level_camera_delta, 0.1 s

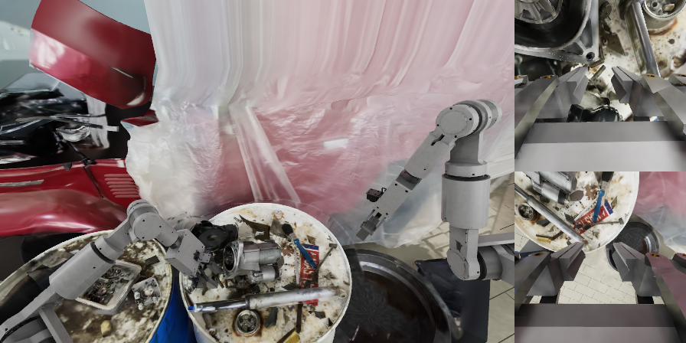R 295 518 454, -15 98 15, 71 0 71, 41. L -143 736 447, 42 90 4, -15 12 -98, 34. Base. Camera 786, -1 58 82, 100 1 0

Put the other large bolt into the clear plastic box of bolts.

R500500500500500500499 L501504499500500500501 B500500500
